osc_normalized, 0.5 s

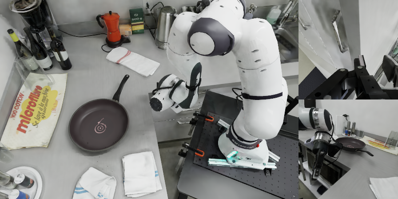R 303 -261 59, -25 -83 -50, 21 -55 81, 31. Camera 220 507 976, 22 -55 -81, -93 -38 0

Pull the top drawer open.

[-0.049, -0.028, -0.029, -0.018, 0.045, 0.056, 0.28]
